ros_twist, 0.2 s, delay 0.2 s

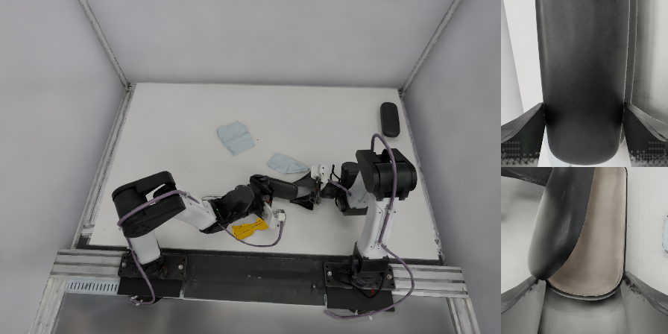R 263 -123 17, 12 99 -12, 99 -12 0, 60. L 257 -26 55, 57 -69 -45, -51 13 -85, 62. Camera -182 -12 960, 49 4 -87, 5 -100 -2

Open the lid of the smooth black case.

right_twist: {linear: {x: 0.000, y: 0.000, z: 0.000}, angular: {x: 0.00, y: 0.00, z: 0.00}}
right_gripper: {position: 0.020}
left_twist: {linear: {x: 0.001, y: -0.003, z: -0.001}, angular: {x: 0.02, y: 0.04, z: 0.00}}
left_gripper: {position: 0.021}
